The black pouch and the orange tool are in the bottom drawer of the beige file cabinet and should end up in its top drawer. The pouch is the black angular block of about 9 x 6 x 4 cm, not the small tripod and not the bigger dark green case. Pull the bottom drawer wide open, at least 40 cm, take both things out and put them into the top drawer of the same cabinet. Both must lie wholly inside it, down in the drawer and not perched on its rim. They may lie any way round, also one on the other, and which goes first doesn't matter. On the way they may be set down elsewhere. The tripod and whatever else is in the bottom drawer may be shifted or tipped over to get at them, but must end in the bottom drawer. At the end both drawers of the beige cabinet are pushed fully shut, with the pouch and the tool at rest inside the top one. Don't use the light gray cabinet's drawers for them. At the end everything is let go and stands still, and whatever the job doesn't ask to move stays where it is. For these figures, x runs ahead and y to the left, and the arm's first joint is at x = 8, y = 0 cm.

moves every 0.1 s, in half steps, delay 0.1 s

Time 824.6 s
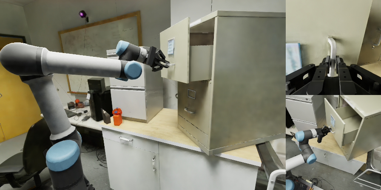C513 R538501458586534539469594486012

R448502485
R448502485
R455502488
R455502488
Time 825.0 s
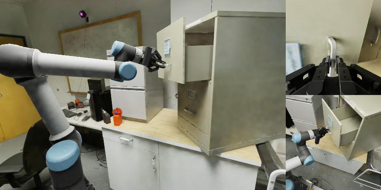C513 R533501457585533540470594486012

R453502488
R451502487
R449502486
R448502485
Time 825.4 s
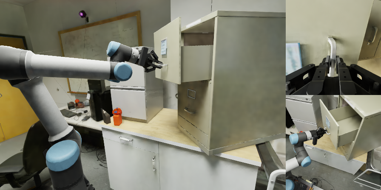C513 R528501456585533540470594486012

R448502485
R448502485
R453502488
R453502488
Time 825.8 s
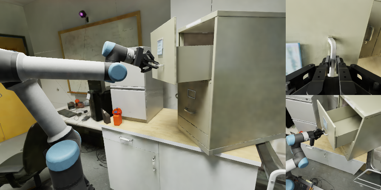C513 R522501454585533540470594486012

R453502488
R451502487
R449502486500498500490
R448502485501496498490
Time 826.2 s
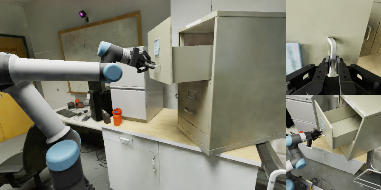C513 R517501453585533540470594486012

R448502485
R448502485
R455502488
R455504488
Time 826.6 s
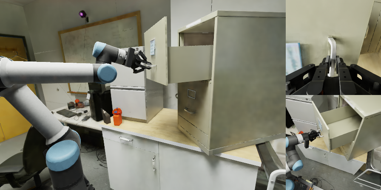C513 R511501452585532542471595486012

R453504488
R451504487
R449504486
R448504485
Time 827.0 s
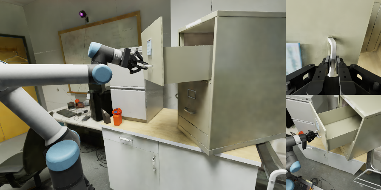C513 R506501450585532542471595486012

R448504485
R449504486
R455504488
R457504489
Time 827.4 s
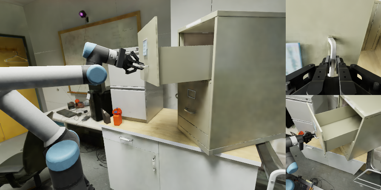C513 R500501449585532542471595486012

R461504491
R463504490
R465504490500496500490
R466504493503490497490
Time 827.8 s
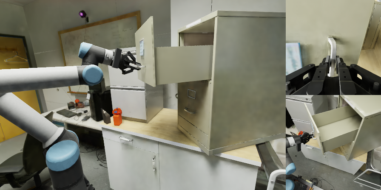C513 R496501448585532542471595486012

R471504493503490497490
R473504493503492497490
R474504494503494499490
R476504495
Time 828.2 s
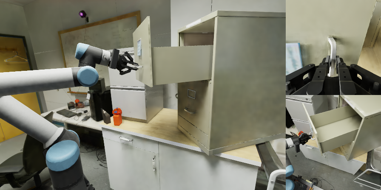C513 R493501447584531545473595486012

R480504496
R483504495
R483504495
R484504496
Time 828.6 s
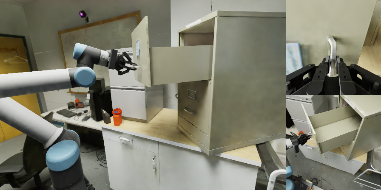C513 R490501446583530546473595486012

R484504496
R486504497
R486504497
R488504497
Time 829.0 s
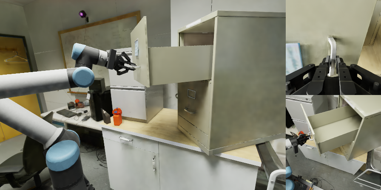C513 R489501446583530547473595486012

R488504497
R488504497
R488504497
R488504497501498498490
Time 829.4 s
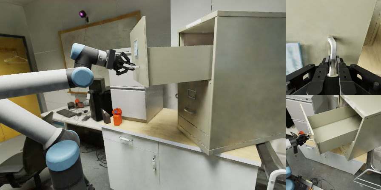C513 R488501446583530547473595486012

R486504497501494498490
R486504497
R488504497
R490504498
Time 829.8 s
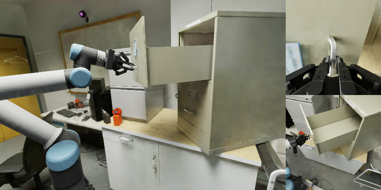C513 R487501446583530548474596486012

R492504499
R494504500
R496504500
R496504500
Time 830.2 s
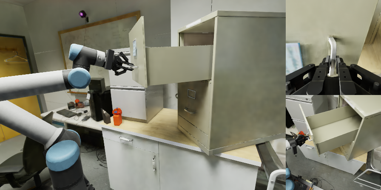C513 R486501445582529549474596486012

R496504499
R496504499
R496504499
R496504500
R496504499500500500520
R496504499500500500520
R496504499500500500520
R496504499500500500520
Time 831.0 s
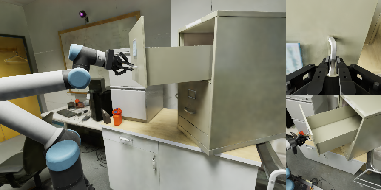C513 R486501445582529549474596486015

R478488496496496499514
R459474490493492497500
R436456492484484491514
R422442497477476487514
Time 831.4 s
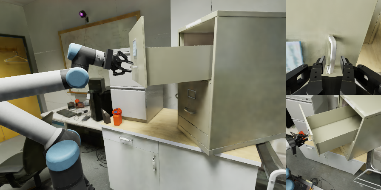C513 R484501445582530549475595485032

R419440502474470483540
R423440508473468483540
R443456507479476487533
R461470506487484490529
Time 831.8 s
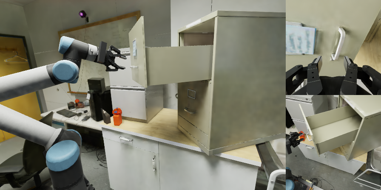C513 R475494445578531555482595473052

R477482504493490495517
R487488501497496497500
R494492500
R496494500
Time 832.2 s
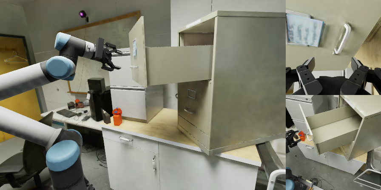C513 R472492446575531558486594468075

R498496499
R498496499
hold
R501508509497496501500
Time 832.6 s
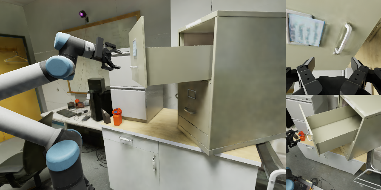C513 R472491446575531558487594467075

R506534533488488504500
R510576571476474506500
R507628617460458508500
R490684664445440508500
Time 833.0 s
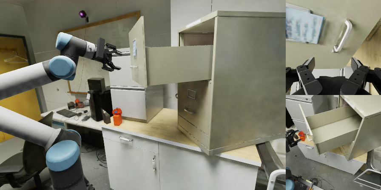C513 R472494449572534560488592463075

R487660639452448507500
R455700665442436505500
R459656624456452502500
R422700647446438500500
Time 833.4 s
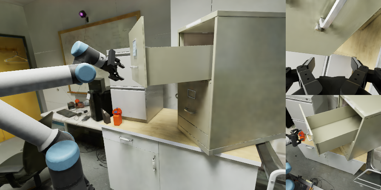C513 R471513467557549566497582443075

R434658611460452499500
R391704631448438496500
R409660597460452497500
R368702609449438493500
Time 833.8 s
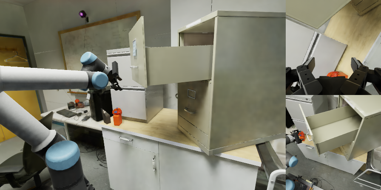C513 R462534482542561567512569429075

R393658578462452493500
R360690580454440490500
R341702570453436488500
R370664551463448490500
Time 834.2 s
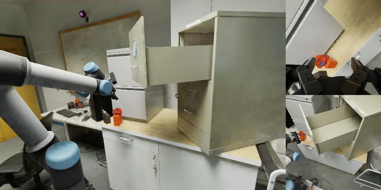C513 R448554494529572563531555423075

R370658539465448490500
R396624523473460491500
R426590513481472494500
R452560507486482497500
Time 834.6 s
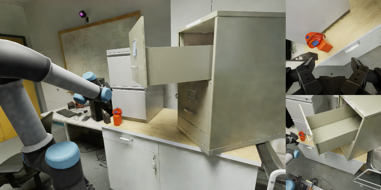C513 R432572500519580557550542424075

R474536500492490499500
R487522499496496500500
R494514498
R497512497
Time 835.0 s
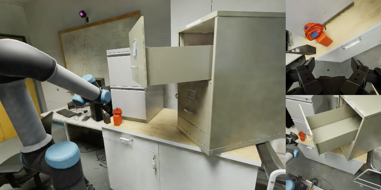C513 R428577500517582555555539426075

R499510497
R499506497
hold
hold
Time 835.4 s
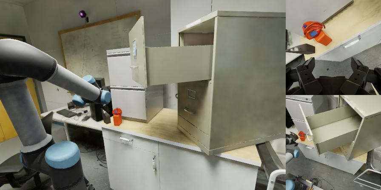C513 R428578500517582555555538426075

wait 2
R501500509500496496500
R503508529497486490500
R509522559496472479500
R513538591491454468500
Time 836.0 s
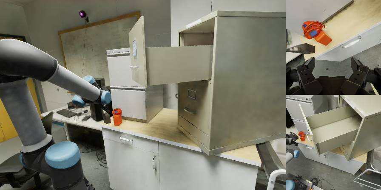C513 R428579501517582554557537426075

R514556620489440459500
R513574639487430452500
R508590646486426449500
R504596640486428449500
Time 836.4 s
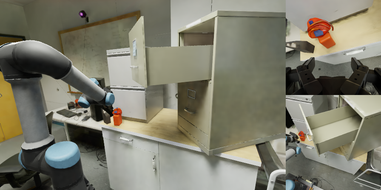C513 R429585514517582555576524440075

R500594623488436454500
R499576594491450464500
R501552563493466475500
R500530537495480485500
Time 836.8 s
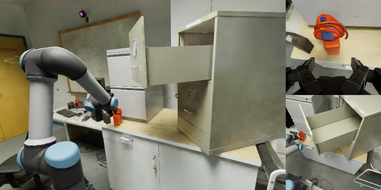C513 R429596528517582555593505462075

R501514520499490493500
R502506512500496496500
R501500507
R502498505
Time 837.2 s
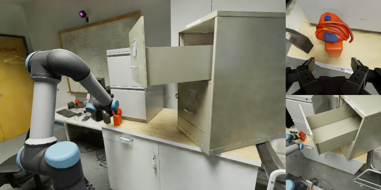C513 R429599531518582555595501468075

R500498504
hold
hold
hold
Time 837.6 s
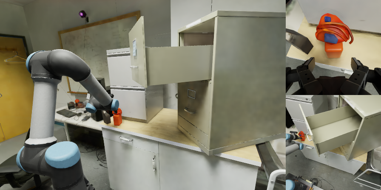C513 R429599532518582555595500468075

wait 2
R507522520500498500500
R522576563500492500500
R537634601500488500500
R540652609500488500500
R535626585500490500500
R525586555500494500500
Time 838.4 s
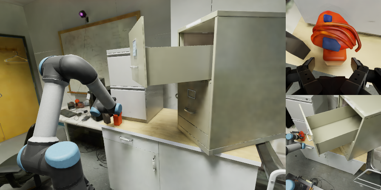C513 R432611542516581556596500472075

R517548528
R510524513
R507512505
R506506502
